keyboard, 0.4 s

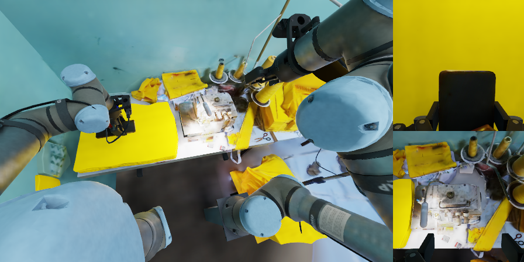R 237 311 370, -10 88 46, 98 0 21, 88. L -285 605 345, 8 100 4, 30 1 -95, 70. Camera 740, 9 86 50, 99 -10 0

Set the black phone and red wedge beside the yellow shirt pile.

L> a15 f2 s19 e1 x20
